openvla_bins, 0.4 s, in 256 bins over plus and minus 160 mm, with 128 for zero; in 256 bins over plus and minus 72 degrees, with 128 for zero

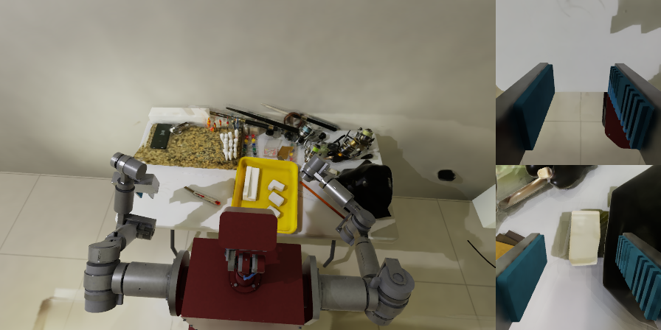R 367 37 1365, 50 -2 87, 77 46 -44, 50. L -409 120 1187, -2 45 89, 100 6 -2, 38. Camera 1211, 2 -56 -83

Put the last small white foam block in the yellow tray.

133 131 142 128 129 129 166 128 128 128 128 128 128 133
